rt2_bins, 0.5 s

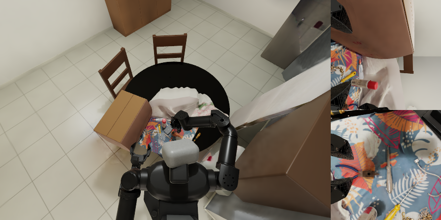R 420 -26 78, 1 -2 -100, 69 72 0, 36. L 271 242 200, 96 -11 -25, -11 -99 -1, 92. Camera -36 59 1340, 46 1 -89, 2 -100 0

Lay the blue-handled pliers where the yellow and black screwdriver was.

0 130 139 129 131 131 126 151 128 128 128 128 128 128 0
